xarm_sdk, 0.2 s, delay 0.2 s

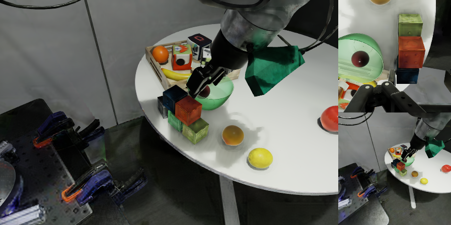R 487 -145 192, 1 37 -93, -100 2 0, 72. Camera 158 -384 511, 47 52 -71, 74 -67 1
arm.set_servo_cartesian([487.0, -145.4, 191.9, 179.9, 21.7, -91.3])
arm.set_gripper_position(692)

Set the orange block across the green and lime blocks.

finish()
